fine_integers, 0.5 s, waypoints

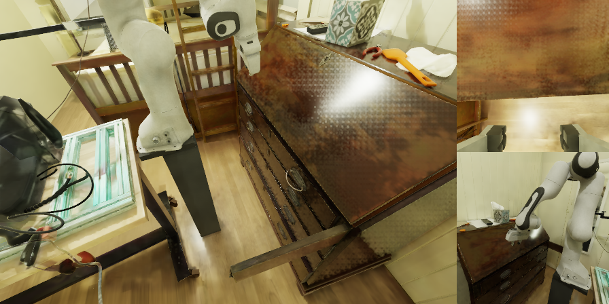R 374 138 441, 16 18 -97, -8 -98 -19, 45. Camera 64 -644 772, 15 70 -70, 95 -30 -9
37449,13817,44093,-29443,1401,-2321,4544

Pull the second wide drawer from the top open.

30234,21395,24248,-33591,-438,-2427,3365
